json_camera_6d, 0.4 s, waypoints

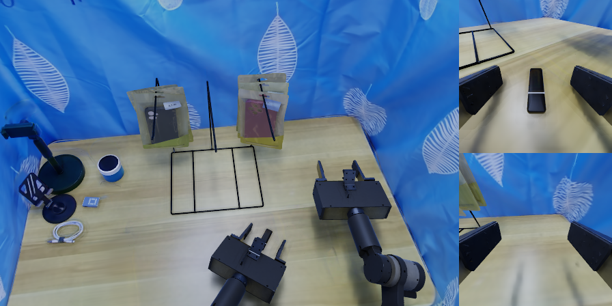R 284 37 912, -2 -63 77, 100 -1 1, 85. L 92 218 890, 44 -39 81, 87 40 -28, 86. Camera 867, 0 -58 -81
{"right": {"position": [0.284, 0.037, 0.912], "rotation": [-0.003, -0.773, -0.634, 1.000, -0.015, 0.013], "gripper": 0.085}, "left": {"position": [0.092, 0.218, 0.890], "rotation": [0.209, -0.831, -0.515, 0.874, 0.395, -0.284], "gripper": 0.086}}

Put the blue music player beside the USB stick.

{"right": {"position": [0.284, 0.037, 0.912], "rotation": [-0.003, -0.773, -0.635, 1.000, -0.014, 0.012], "gripper": 0.086}, "left": {"position": [0.092, 0.203, 0.868], "rotation": [0.210, -0.835, -0.508, 0.875, 0.393, -0.284], "gripper": 0.086}}
